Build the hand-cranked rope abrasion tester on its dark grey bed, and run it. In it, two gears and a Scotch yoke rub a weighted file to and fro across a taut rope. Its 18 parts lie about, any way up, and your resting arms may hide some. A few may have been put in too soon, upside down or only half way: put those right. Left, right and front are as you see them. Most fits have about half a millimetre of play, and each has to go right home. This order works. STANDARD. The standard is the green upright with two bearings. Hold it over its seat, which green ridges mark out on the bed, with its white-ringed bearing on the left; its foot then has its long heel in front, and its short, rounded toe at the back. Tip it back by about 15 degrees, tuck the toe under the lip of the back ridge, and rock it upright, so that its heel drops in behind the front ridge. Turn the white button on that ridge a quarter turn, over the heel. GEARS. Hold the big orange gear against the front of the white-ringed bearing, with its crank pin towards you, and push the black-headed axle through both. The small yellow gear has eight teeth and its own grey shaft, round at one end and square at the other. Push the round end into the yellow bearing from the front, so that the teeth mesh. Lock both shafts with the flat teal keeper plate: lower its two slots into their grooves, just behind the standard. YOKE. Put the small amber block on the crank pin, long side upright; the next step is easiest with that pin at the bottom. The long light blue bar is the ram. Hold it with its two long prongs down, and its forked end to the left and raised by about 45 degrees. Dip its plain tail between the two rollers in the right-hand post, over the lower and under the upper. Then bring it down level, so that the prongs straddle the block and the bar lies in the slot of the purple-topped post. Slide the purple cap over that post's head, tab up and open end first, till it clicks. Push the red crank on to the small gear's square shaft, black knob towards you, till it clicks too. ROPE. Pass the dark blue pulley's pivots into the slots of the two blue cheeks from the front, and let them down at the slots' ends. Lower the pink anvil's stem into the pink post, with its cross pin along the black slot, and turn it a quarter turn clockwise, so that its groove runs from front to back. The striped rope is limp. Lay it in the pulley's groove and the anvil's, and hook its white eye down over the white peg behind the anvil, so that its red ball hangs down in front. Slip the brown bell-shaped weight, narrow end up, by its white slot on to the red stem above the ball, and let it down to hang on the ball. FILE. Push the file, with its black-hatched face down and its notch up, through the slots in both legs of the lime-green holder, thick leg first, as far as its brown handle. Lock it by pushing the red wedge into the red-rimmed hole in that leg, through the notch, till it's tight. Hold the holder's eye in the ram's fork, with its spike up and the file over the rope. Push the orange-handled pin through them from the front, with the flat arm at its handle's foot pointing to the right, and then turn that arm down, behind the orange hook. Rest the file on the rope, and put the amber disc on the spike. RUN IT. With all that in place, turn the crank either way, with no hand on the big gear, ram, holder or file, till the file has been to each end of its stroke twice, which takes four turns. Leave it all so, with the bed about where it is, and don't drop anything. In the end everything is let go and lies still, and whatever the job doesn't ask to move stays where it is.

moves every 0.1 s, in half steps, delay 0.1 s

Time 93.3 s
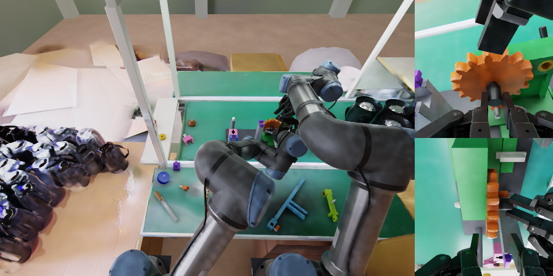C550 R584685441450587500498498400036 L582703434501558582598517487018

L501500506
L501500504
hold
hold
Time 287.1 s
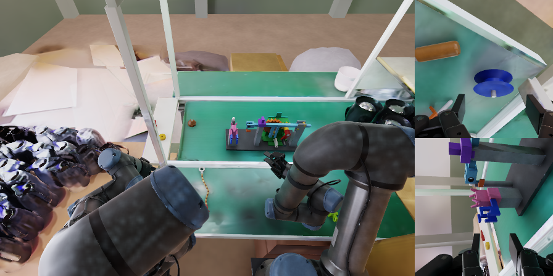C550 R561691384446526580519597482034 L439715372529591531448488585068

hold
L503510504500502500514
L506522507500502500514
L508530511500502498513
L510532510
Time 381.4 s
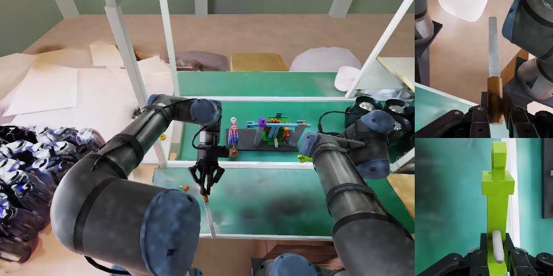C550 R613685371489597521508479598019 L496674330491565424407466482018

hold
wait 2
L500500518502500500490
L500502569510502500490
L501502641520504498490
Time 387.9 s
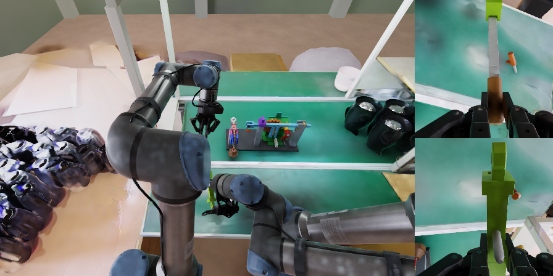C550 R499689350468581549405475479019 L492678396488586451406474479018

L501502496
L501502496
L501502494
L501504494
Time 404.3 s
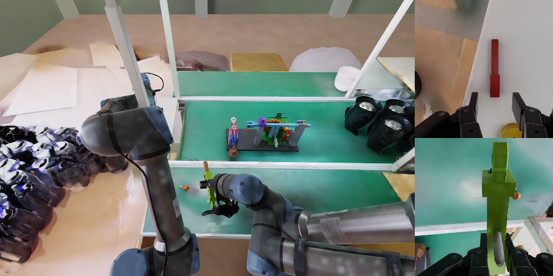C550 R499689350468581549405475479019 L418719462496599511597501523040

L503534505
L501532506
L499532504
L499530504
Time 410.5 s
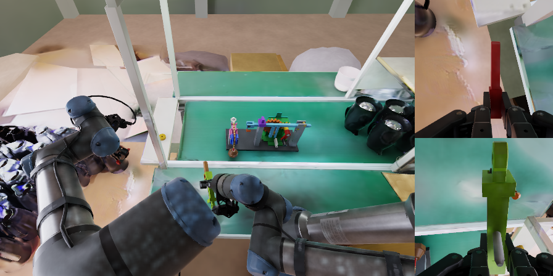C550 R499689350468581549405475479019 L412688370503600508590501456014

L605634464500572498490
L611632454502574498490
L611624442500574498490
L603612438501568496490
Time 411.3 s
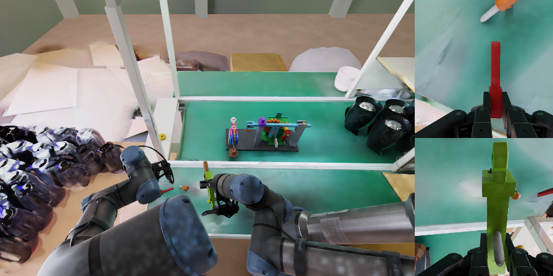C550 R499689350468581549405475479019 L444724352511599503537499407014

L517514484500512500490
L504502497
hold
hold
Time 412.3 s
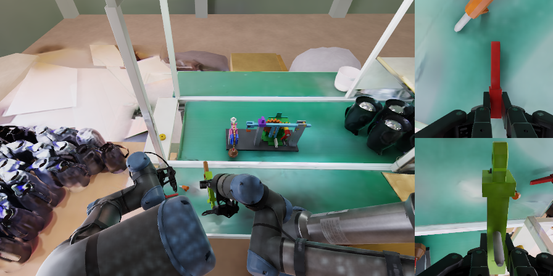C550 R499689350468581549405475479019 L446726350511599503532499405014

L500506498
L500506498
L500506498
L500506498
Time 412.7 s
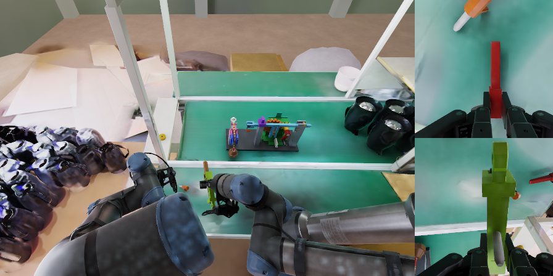C550 R499689350468581549405475479019 L446727350511599503532499405014

L500506498
L500506500
L500508500
L500508498
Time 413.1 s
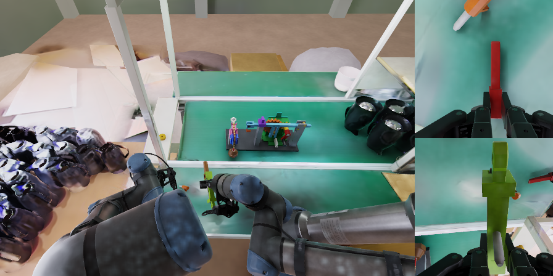C550 R499689350468581549405475479019 L446728350511599503532499405014

L502506498
L502506498
L500506498
L500506498
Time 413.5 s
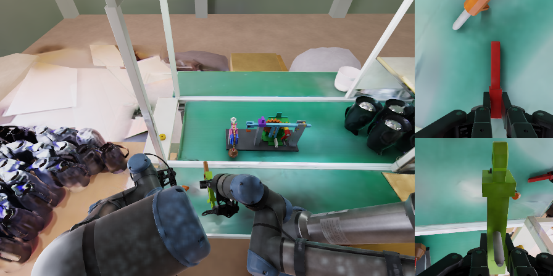C550 R499689350468581549405475479019 L446729350511599503532499405014

L500506498
L500506498
L502504498
hold
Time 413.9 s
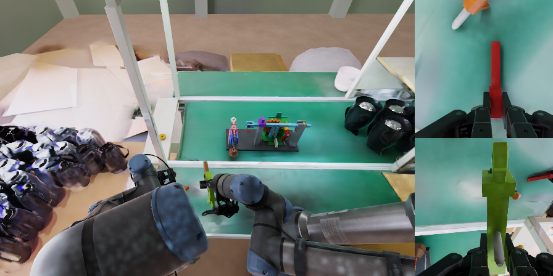C550 R499689350468581549405475479019 L446730350511599503532499405014

hold
hold
L500502498500500500516
L500500498502500500516
L500500500502500500516
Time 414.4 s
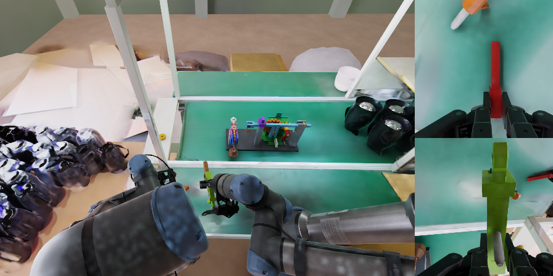C550 R499689350468581549405475479019 L446730350511599503532499405026

L500500500500500500508
hold
hold
hold
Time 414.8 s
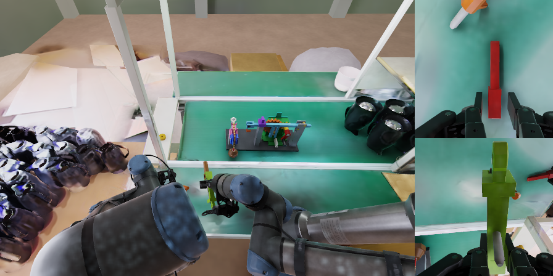C550 R499689350468581549405475479019 L446730350511599503532499405030

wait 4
L498492500504500491500
L496486499506500480500
L493486497510500469500
L493492497510500467500
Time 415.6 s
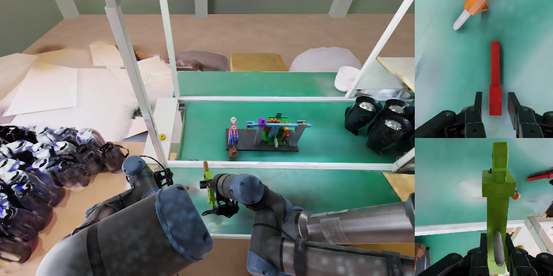C550 R499689350468581549405475479019 L446728350521598506531499405030

L493496497510500471500
L495496497509500476500
L495496497507500476500
L495496497507500476500
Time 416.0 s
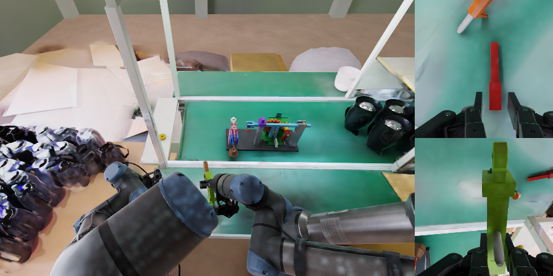C550 R499689350468581549405475479019 L445727350537592512531500405030

L496498499506500480500
L496498499507500482500
L498498498505500483500
L496496499505500483500
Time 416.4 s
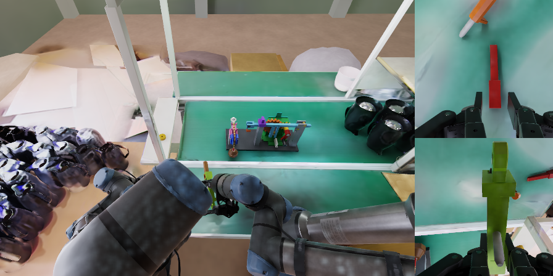C550 R499689350468581549405475479019 L444727349549585516531500405030

L496496499505500485500
L496498499505498485500
L496498499505498487500
L496498499503500487500
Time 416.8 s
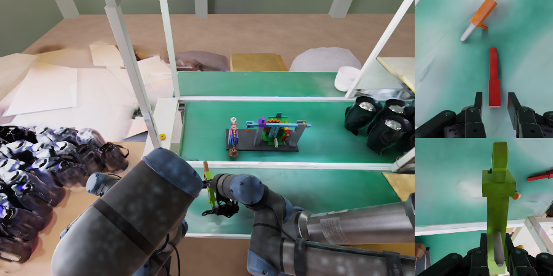C550 R499689350468581549405475479019 L443726349556581519532500405030

L496496499505500487500
L496498499505500485500
L496498499505500485500
L498498498505500483500
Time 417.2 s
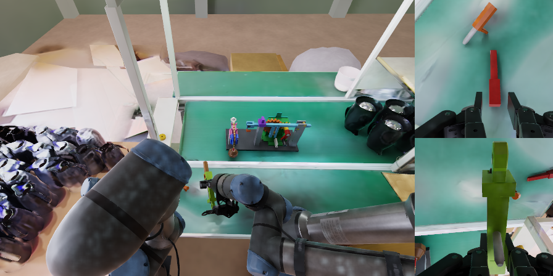C550 R499689350468581549405475479019 L443726349563575521532500405030

L498496500505500485500
L498498500502500491500
hold
hold
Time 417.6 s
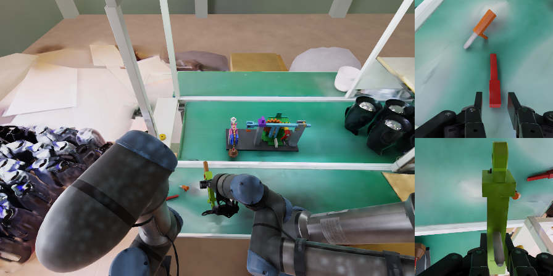C550 R499689350468581549405475479019 L442725349567570522531500405030

hold
hold
L508508500
L515514503
L519520504
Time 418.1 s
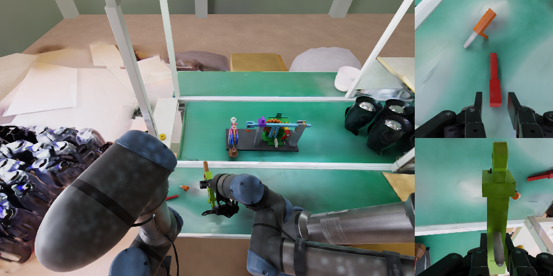C550 R499689350468581549405475479019 L444727349567571522531500405030

L517518505
L513512503
L508506500500500500470
L504502499500500500470
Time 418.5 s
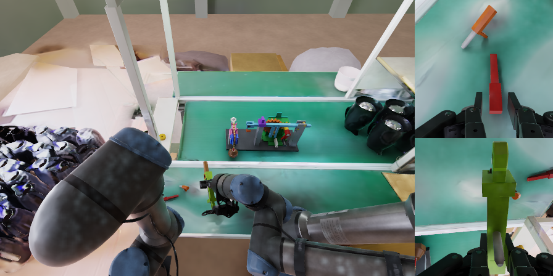C550 R499689350468581549405475479019 L445729350567571522531500405029

L502500500500500500471
L500500500500500500486
L500500500500500500486
L500500500500500500486
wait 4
L500482500
L500466500
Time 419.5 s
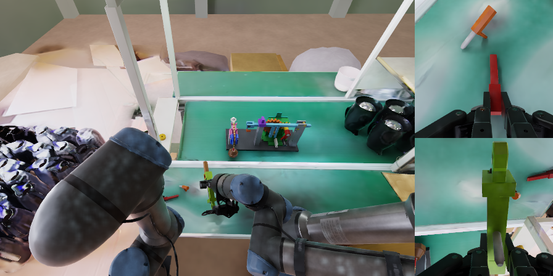C550 R499689350468581549405475479019 L446728350568570522531500405014

L498452500
L498452500
L498468500
L498486500
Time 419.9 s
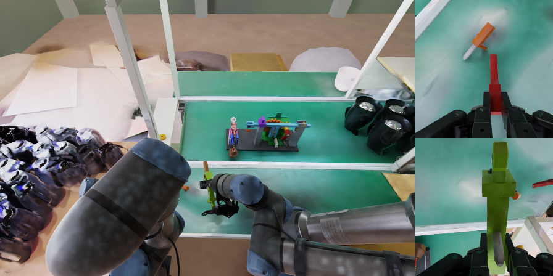C550 R499689350468581549405475479019 L446720350567570522531500405014

hold
hold
R503502504495498497490
R510504508486494491490
R518504517474490483490
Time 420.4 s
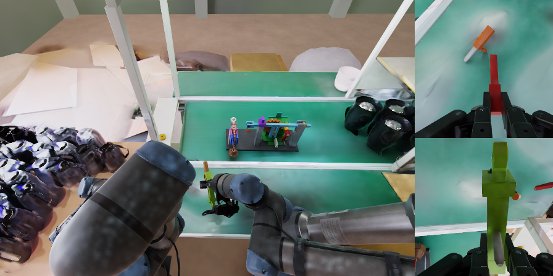C550 R500690351470585543405477479019 L445720350567571522531500405014

R523500524463488481490
R523496530460486486490
R521492532462488494490
R515494523473492499490
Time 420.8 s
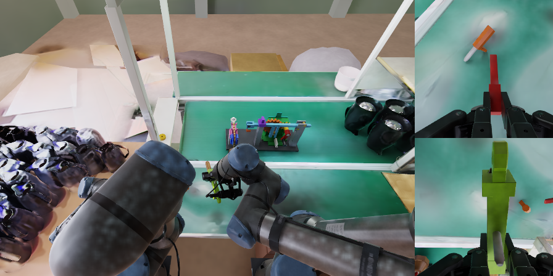C550 R504689356474594520405479476019 L445720350567571522531500405014

R507496513488496500490
hold
hold
hold
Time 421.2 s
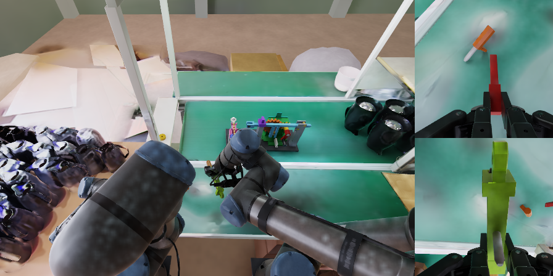C550 R504689357474595517405478476019 L445720350567571522531500405014

hold
L503496504498500502490
L512484510495502505490
L525466521491504508490
L541448530488506511490
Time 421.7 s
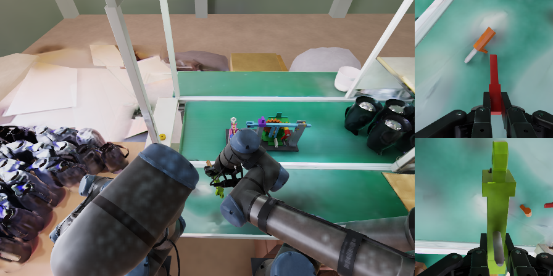C550 R504689357474595517406478476019 L447718351566573519530498405014

L559430537488506513490
L577416537489506515490
L594404531493504516490
L605398523495504513490
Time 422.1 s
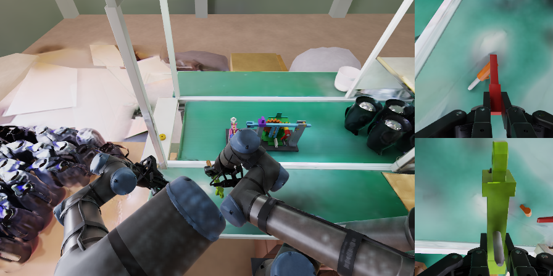C550 R504689357474595517406478475019 L459704358560579512527494404014

L609398512496502511490
L598408502498502509490
L583426495499502506490
L554450493
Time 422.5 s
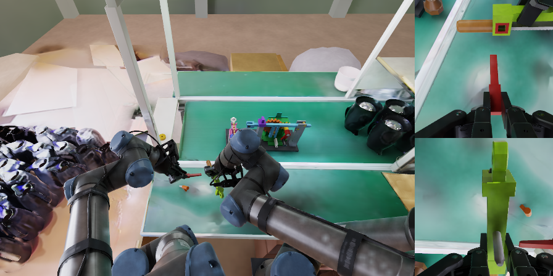C550 R504689357474595517406478475019 L477687359555583510526494404014

L526476497
L508492498
hold
hold
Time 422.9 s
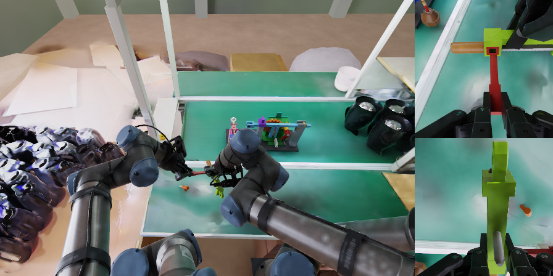C550 R504689357474595517406478475019 L480685358555583509526494404014

hold
L504500501
L504502501498500500490
L504502501
L504502501496498501490
L504502501496498501490
L505504503
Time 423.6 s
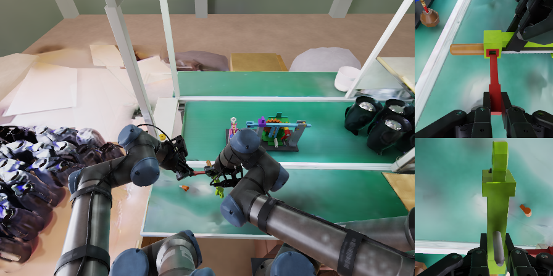C550 R504689357474595517406478475019 L481685359554584508527492404014

L502504502496500501490
L502502502
L504502501
L506502501
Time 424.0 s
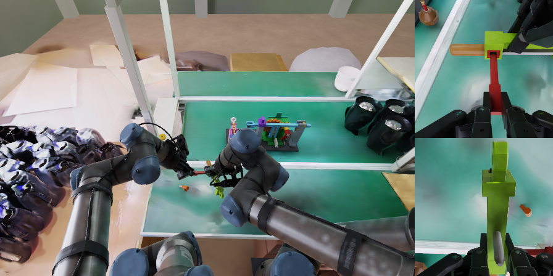C550 R504689357474595517406478475019 L482685359554584507527491404014

L506502501
L504502501
L504504501
L504504501
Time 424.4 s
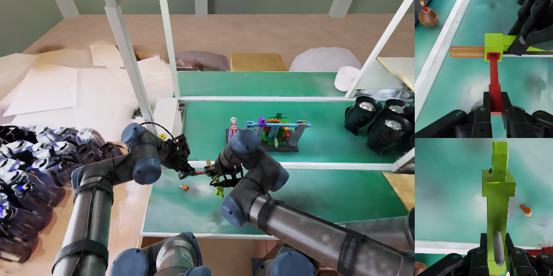C550 R504689357474595517406478475019 L483685359554584507527491404014

L506502501
L506502501
L506504501
L504504501
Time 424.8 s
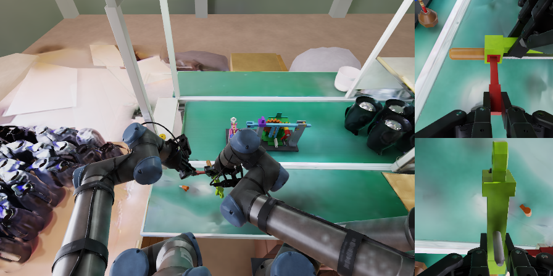C550 R504689357474595517406478475019 L484685360554584507527491404014

L506504501
L506502501
L506502501
L504504499
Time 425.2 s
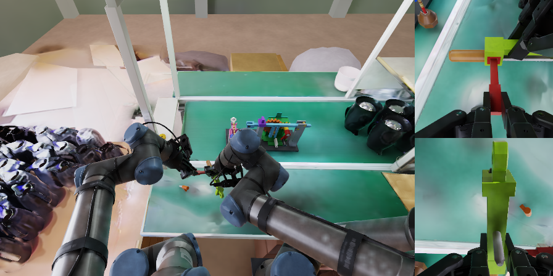C550 R504689357474595517406478475019 L485686360554584507527491404014

L504504499
L506504501
L506504501
L506504501
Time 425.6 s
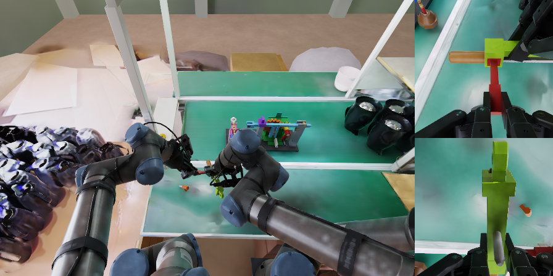C550 R504689357474595517406478475019 L486686360554584507527491404014

L506504499
L506504501
L506504501
L504504501
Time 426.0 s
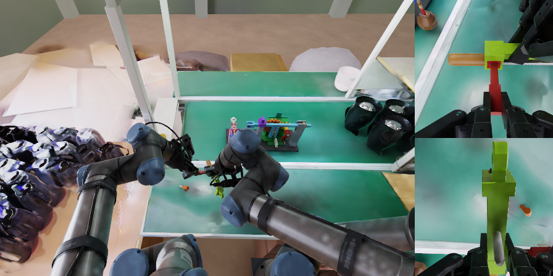C550 R504689357474595517406478475019 L487686360554584507527491404014

L504502501
L506502501
L506502501
L506504501
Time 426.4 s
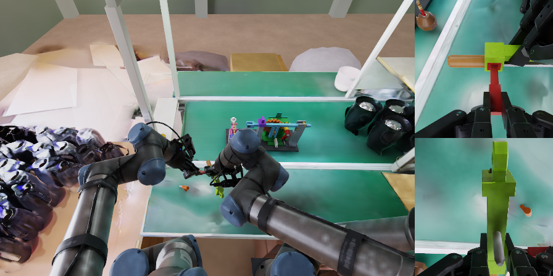C550 R504689357474595517406478475019 L487686360554584507527491404014

L504504499
L506504499
L506504499
L506504501
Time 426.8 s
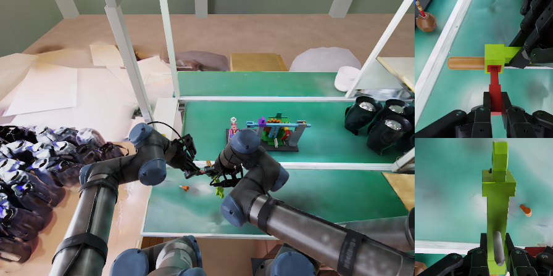C550 R504689357474595517406478475019 L488687361554584507527491404014

L506504501
L506504501
L506502501
L504504499
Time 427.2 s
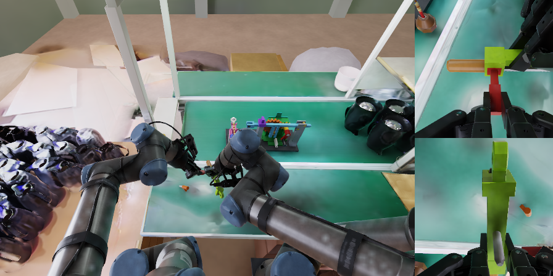C550 R504689357474595517406478475019 L489687361554584507527491404014

L504502499
L504504501
L506504501
L506504501
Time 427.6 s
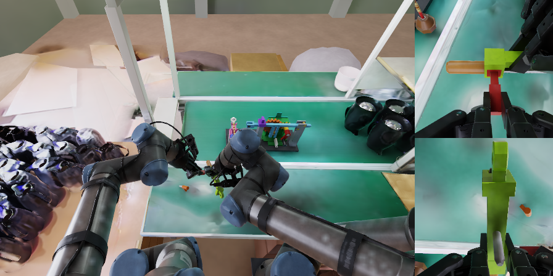C550 R504689357474595517406478475019 L490687361554584507527491404014

L506502501
L506504501
L506504501
L506502501
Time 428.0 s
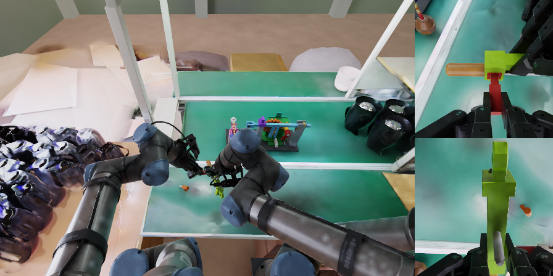C550 R504689357474595517406478475019 L491687361554584507527491404014

L506502501
L506502501
L506502501
L500500500
